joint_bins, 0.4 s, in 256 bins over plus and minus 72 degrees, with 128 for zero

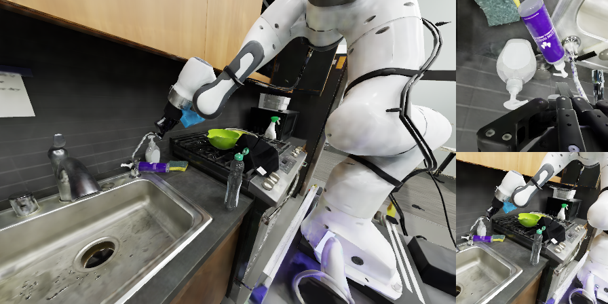R joints -36 26 44 -124 -44 172 19, 665 148 177, 49 20 -85, -38 92 0, 0. Camera 73 444 382, 55 -74 -38, -77 -63 13

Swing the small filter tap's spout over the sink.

157 116 104 123 116 130 166 0
